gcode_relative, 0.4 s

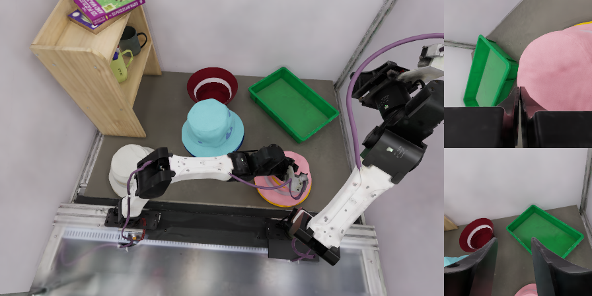R 279 -362 530, 100 6 -5, 4 -95 -31, 40. L 209 -272 184, 28 -86 -44, -66 16 -74, 0. Camera -164 -47 958, 47 3 -88, 7 -100 0

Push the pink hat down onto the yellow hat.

T1 G91 G1 X0.0 Y0.0 Z0.0 A0.0 B0.0 C0.0 S41.2
T2 G91 G1 X-2.3 Y9.9 Z-22.3 A0.0 B0.1 C0.0 S0.0
